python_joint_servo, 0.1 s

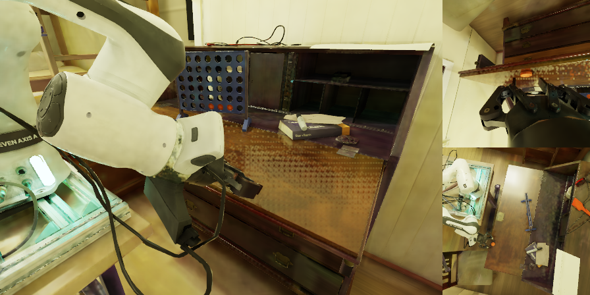R joints 28 -66 -112 -152 21 194 -108, 253 -445 10, 77 -24 -60, 32 95 2, 63. Camera -79 -630 269, 72 54 -43, 60 -80 -1
arm.servo_j([0.493, -1.154, -1.955, -2.648, 0.370, 3.379, -1.887])
arm.gripper.move(0.063)

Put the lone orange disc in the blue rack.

arm.servo_j([0.515, -1.173, -1.975, -2.631, 0.364, 3.392, -1.898])
arm.gripper.move(0.062)
